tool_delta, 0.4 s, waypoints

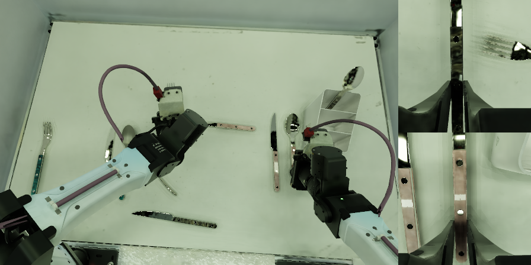R 271 729 99, 3 83 55, 100 0 -4, 13. L -73 686 203, -7 75 66, 99 0 11, 12. Camera 749, -1 96 28, 100 1 0

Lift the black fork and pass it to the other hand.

R523494467503500501518 L502501497494498497488
